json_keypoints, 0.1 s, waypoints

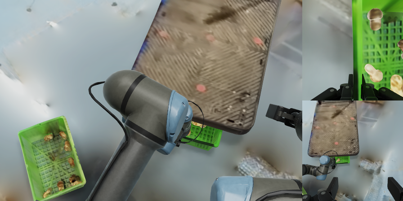R 379 -288 852, 51 1 -86, -1 -100 -1, 88. L 563 -26 97, 10 1 -99, 99 3 10, 13. Camera 2 -98 1484, 44 16 -88, 34 -94 0
{"right": {"points": [317.7, -288.8, 955.1, 379.2, -234.2, 852.5, 378.1, -341.8, 851.0]}, "left": {"points": [551.0, -26.7, 216.4, 579.9, -25.4, 98.8, 546.6, -26.4, 95.3]}}

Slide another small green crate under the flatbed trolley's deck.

{"left": {"points": [560.3, -25.4, 216.3, 582.2, -24.5, 97.9, 562.2, -25.1, 95.9]}}
